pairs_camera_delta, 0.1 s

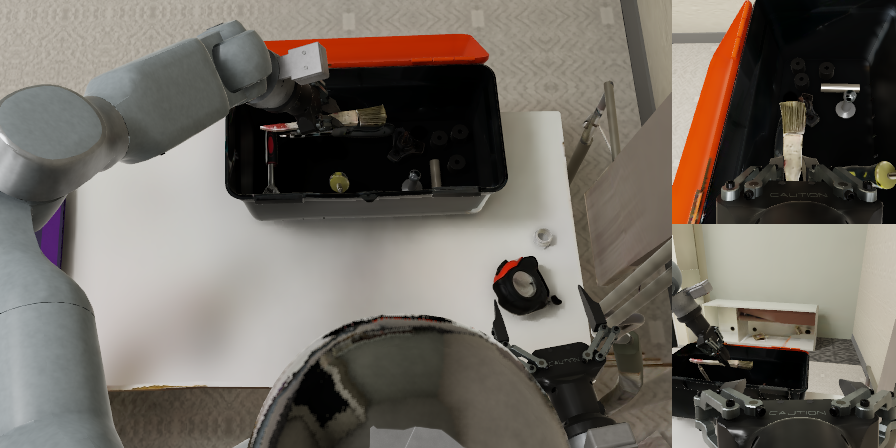R 239 82 996, -15 -79 60, 99 -17 3, 101. L 4 -161 1282, 45 12 88, 14 97 -21, 20. Camera 1269, 0 -35 -94

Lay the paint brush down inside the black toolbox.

L: position x=-2 y=+8 z=+24 rotation rx=+0.2 ry=-0.1 rz=+2.8 grip=-20
